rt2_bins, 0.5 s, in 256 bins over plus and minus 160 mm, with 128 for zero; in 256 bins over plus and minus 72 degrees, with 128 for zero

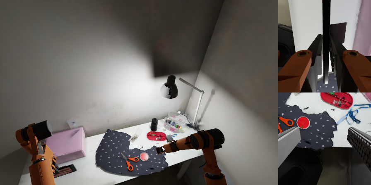R 428 -138 190, 39 15 -91, 37 -93 0, 72. L 313 429 129, 0 0 -100, 93 36 0, 9. Base. Camera 61 -1 890, 77 2 -64, 4 -100 1

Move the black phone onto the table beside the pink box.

0 129 128 128 128 128 128 3 127 128 84 128 128 127 255 128 128 128
